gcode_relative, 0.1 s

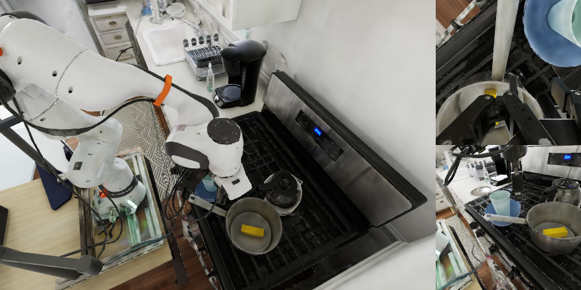R 333 -255 209, 6 6 -100, 62 78 9, 44. Camera 183 -535 867, 26 57 -78, 91 -41 0

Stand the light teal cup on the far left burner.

G91 G1 X-6.1 Y14.2 Z3.2 A0.5 B0.0 C-0.2 S39.2
